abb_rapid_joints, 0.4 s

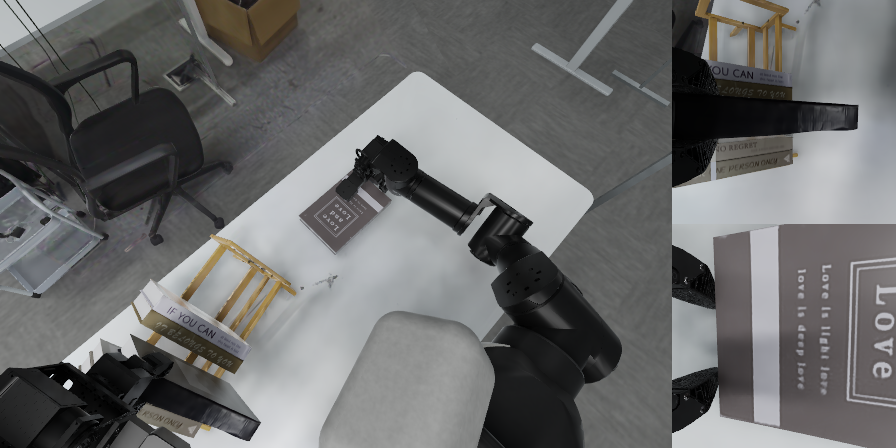R joints -23 -36 17 -79 65 7 85, 476 -454 17, 9 -25 -96, 100 3 9, 60. L joints 24 119 43 -119 18 -29 -84, 356 237 401, 8 2 -100, -23 97 0, 34. Camera 177 14 1000, 26 -26 -93, -70 -71 0
T_ROB_R: MoveAbsJ [-22.5,-36.0,17.0,-78.7,64.9,6.7,85.4], vmax, fine, tool0;
T_ROB_R: g_MoveTo 59.9;
T_ROB_L: MoveAbsJ [23.7,118.7,42.8,-119.5,18.5,-28.5,-83.7], vmax, fine, tool0;
T_ROB_L: g_MoveTo 33.8;

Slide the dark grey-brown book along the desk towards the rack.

T_ROB_R: MoveAbsJ [-21.3,-34.0,15.9,-82.6,63.2,8.3,88.1], vmax, fine, tool0;
T_ROB_L: MoveAbsJ [23.5,118.6,42.9,-119.6,18.5,-28.5,-83.8], vmax, fine, tool0;
T_ROB_L: g_MoveTo 27.7;
